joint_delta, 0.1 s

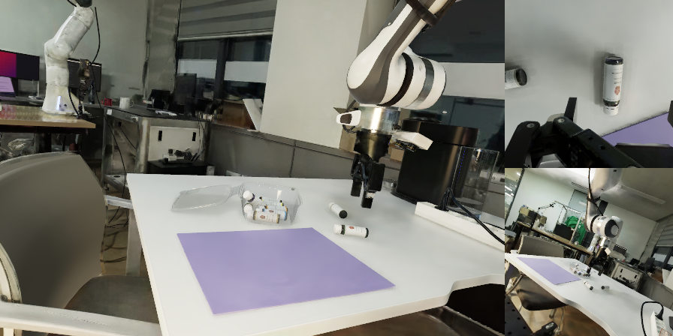R joints -16 33 9 -112 -8 144 -75, 614 -71 86, 0 0 -100, -95 31 0, 88. Camera -11 384 275, 94 -28 -19, -25 -96 13

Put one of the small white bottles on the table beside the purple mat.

done
